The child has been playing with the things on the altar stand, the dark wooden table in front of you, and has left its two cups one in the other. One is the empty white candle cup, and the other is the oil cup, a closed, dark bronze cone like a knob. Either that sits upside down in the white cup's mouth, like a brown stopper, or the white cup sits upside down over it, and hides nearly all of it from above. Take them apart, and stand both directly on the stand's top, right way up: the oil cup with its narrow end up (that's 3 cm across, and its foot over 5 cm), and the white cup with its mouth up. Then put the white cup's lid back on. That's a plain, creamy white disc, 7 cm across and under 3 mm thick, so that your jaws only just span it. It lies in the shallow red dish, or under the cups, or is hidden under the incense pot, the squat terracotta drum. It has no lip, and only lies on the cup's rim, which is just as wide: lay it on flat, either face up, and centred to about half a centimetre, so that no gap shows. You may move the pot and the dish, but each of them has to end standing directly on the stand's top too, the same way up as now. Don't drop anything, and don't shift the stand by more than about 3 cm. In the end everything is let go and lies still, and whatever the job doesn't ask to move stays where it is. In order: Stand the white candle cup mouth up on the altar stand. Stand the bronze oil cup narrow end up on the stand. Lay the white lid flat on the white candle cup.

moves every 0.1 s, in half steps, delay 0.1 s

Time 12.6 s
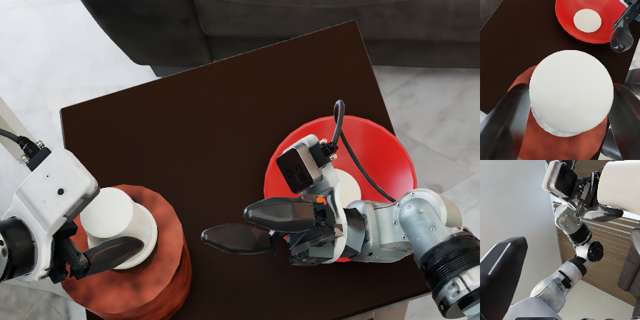C565 R477660312415448489447584507078e538672287 L453665315553572545566499425055e421642255

hold
hold
hold
hold
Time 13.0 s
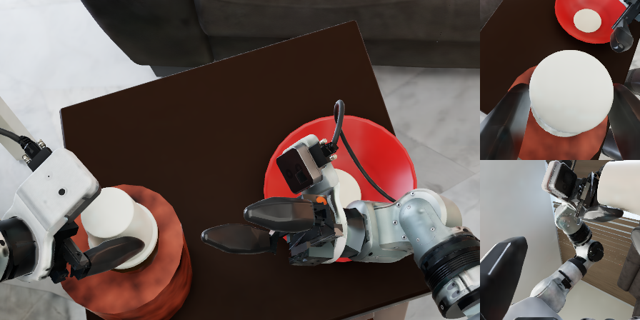C565 R477660312415448489447584507078e538672287 L453665315553572545565500424055e421642255

R500498500 L500490500
R500498500499502502500 L500478500
R500496500 L500466500
R503496499 L498474499
L496474499
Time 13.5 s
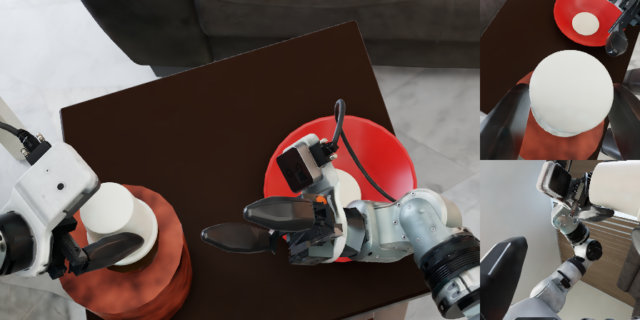C565 R477660312415448490447584507078e538672286 L453662315553572545565500424055e421640256

R503498499499500502500 L496470499
R503498499499502504500 L497462501
L497472501
R504496501 L502474501511502491490
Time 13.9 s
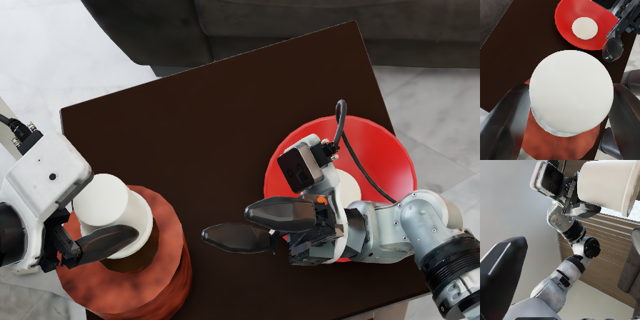C565 R477660312416447490446584507078e538672286 L453657316553572545565501424055e421638257

R502494501501502503500 L504472501526508485490
R502494501 L511466504538512478490
R502496501501502503500 L518460503544516478490
R502496501 L520464502544516478490
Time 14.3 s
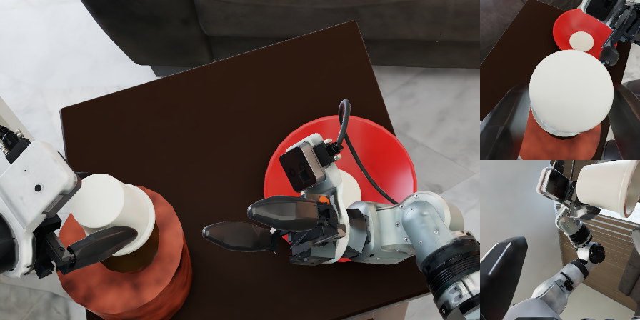C565 R478659312417446491445583508078e538672286 L454655315561561550562503422055e421641253

R504496501501502503500 L523466501546516479490
R504494501501502504500 L523470499546514479490
R504496501 L525470495546514479490
R504496501501502504500 L523474493546512479490
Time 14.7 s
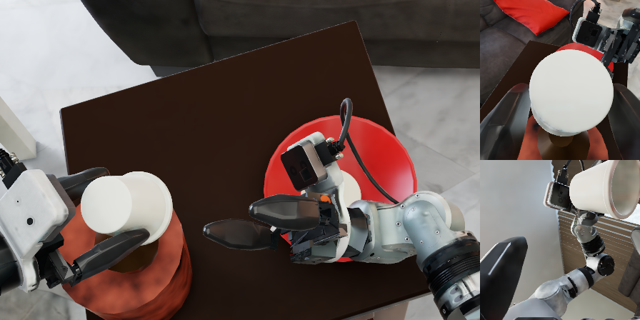C565 R478658312417445491444582509078e538673286 L457654315571542556557511419055e422649248

R504496501 L523478488546512479490
R504496501501504503500 L524482484546510481490
R502496501 L522484482543510482490
R502496501 L517488484533508489490
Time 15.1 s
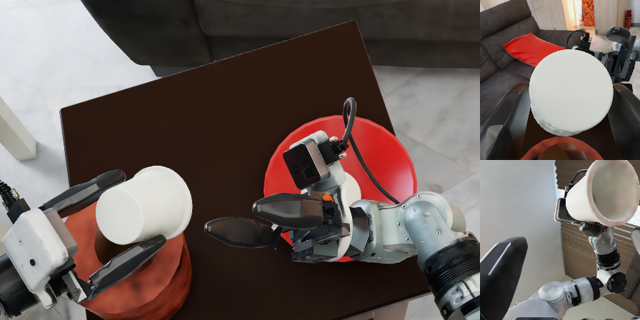C565 R479657312418443492443581510078e538673285 L461652314579516559555523420055e426659244

L515490486528506492490
L513494485524506491490
L515496484524506489490
L512496487519506491490
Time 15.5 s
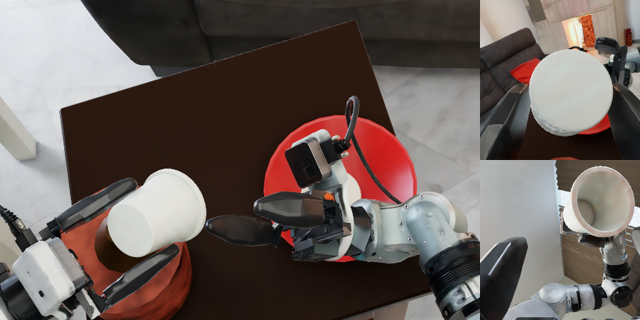C565 R479657313418443492442581511078e538673285 L465651311582498557554533423055e431666242

L512498487517504493490
L512500487515506492490
L515500486515506492490
L514500488515506492490
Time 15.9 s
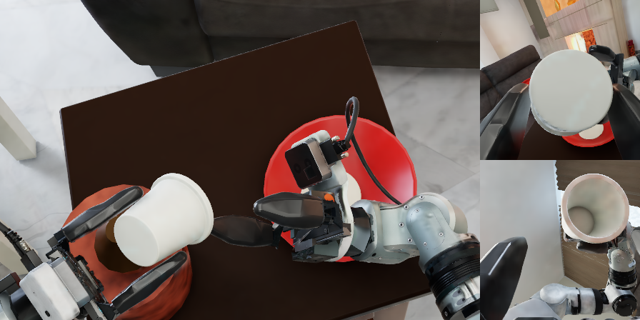C565 R479657313418443492443581511078e538673285 L466651310583488555555538426055e434669242

L514500488513506493490
L512500489513506493490
L511500491508504496490
L511500491508504496490
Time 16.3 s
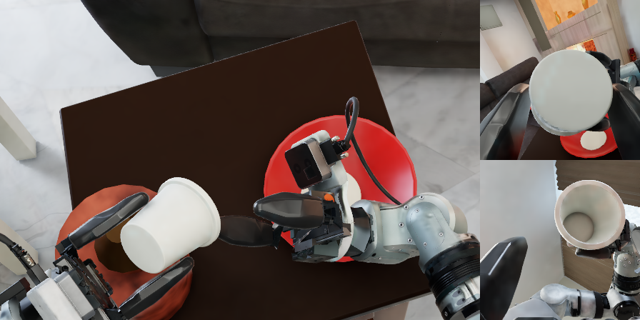C565 R479657312418443492442581511078e538673285 L468651308583481552555542428055e437672242

L511502491508504496490
L514500490510504495490
L514502490508506494490
L514500488508506494490
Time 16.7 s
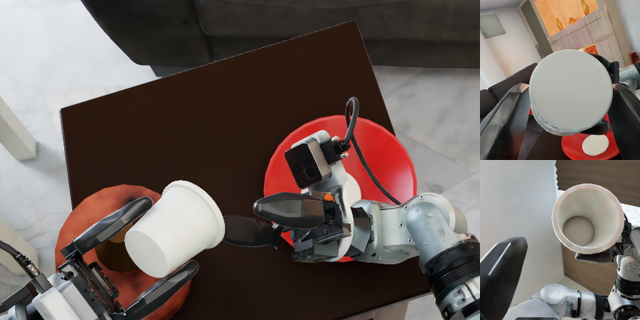C565 R479657312418443492442581511078e538673285 L468652308583477551556543429055e439673241

L514500490508506494490
L514500490511504493490
L514502490511504493490
L514502490510506495490
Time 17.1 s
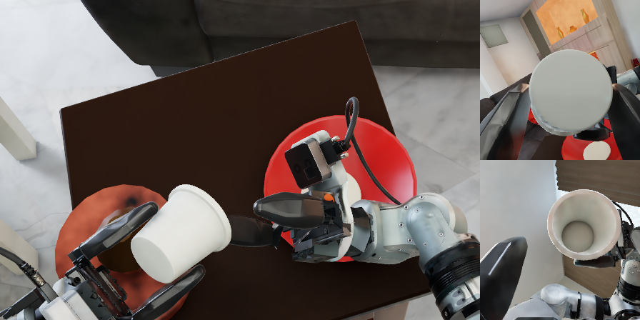C565 R479657312418443492442581511078e538673285 L470652306582471549557545431055e441674242

L511500491505506497490
L509500492
L508498494
L508496494
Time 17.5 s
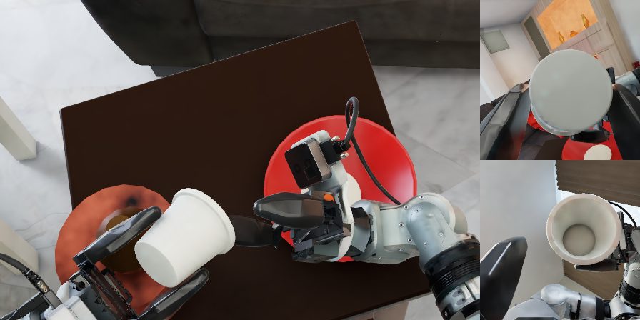C565 R479657312418443492442581511078e538673285 L470652306582469548557546432055e442675242

L508496494
L508496494
L506496495
L503496497
hold
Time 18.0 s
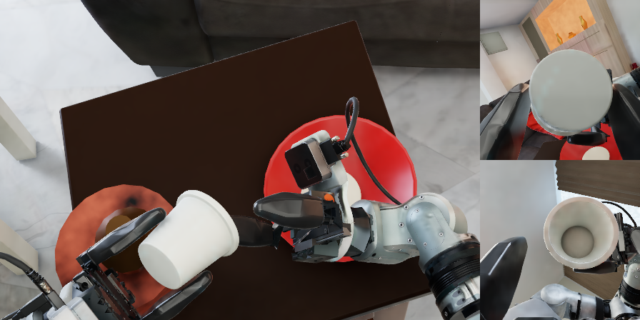C565 R479657312418443492442581511078e538673285 L471652305583469546556546431055e442675242

hold
hold
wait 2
R487494494499500502500
R478490489
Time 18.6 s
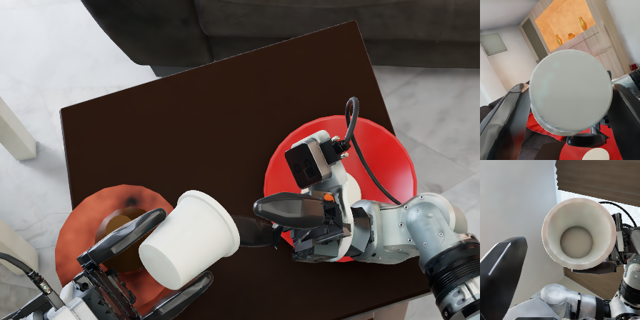C565 R479657312418443492443581511078e538673285 L472652305583468546556546431055e442675242

R478488489
R473482487
R464476481
R473478485499500502460
